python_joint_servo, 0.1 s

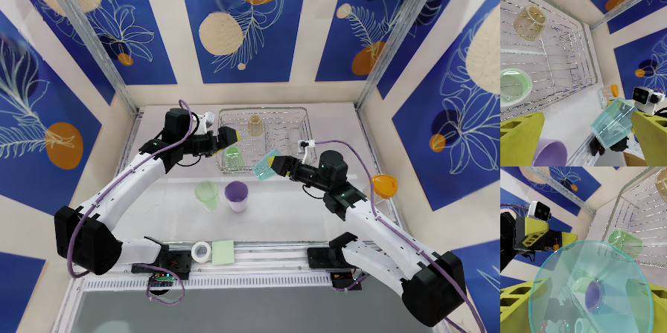R joints 26 53 31 9 -30 51, 258 -88 246, 55 81 -21, 36 -45 -82, 73. L joints -23 79 66 -20 36 -40, 325 55 268, 38 -80 -46, -24 -56 79, 93. Camera -118 -7 854, 51 0 -86, -2 -100 -1
right.servo_j([0.456, 0.919, 0.536, 0.152, -0.516, 0.882])
right.gripper.move(0.073)
left.servo_j([-0.403, 1.384, 1.145, -0.356, 0.637, -0.694])
left.gripper.move(0.093)

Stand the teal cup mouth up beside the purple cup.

right.servo_j([0.471, 0.893, 0.482, 0.021, -0.517, 0.627])
right.gripper.move(0.032)
left.servo_j([-0.384, 1.525, 1.333, -0.706, 0.616, -0.366])
